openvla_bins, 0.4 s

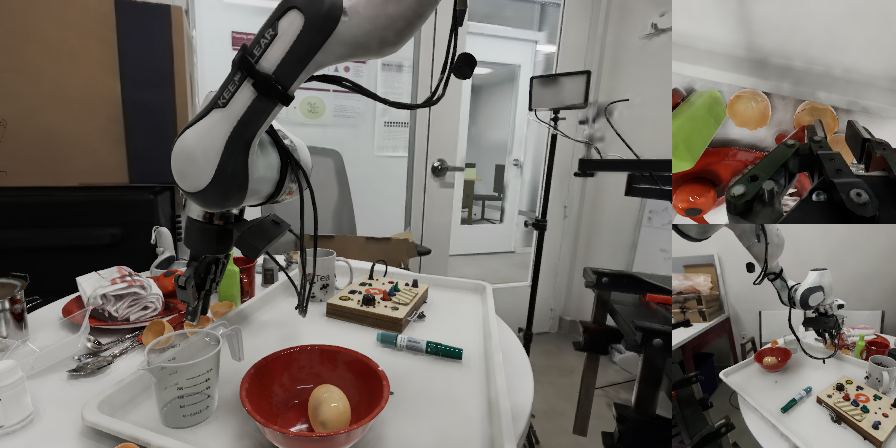R -224 141 601, -25 93 27, -18 23 -96, 23. Camera 306, 2 -98 -18

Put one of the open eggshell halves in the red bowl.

127 135 127 128 128 128 71
